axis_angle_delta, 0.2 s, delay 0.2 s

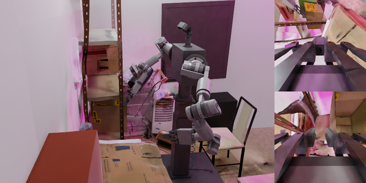R 415 -133 254, 59 18 -78, 6 -98 -18, 25. L 184 422 248, 64 -69 -34, -17 30 -94, 0. Camera 514 1774 1060, -10 -93 -34, -99 11 0

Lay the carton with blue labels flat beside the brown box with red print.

right position: -3.1 7.8 -1.2; rotation: 0.92 -0.02 0.39 16.8; gripper: 2.6
left position: 0.3 -0.2 0.0; rotation: 0.91 0.14 -0.38 0.2
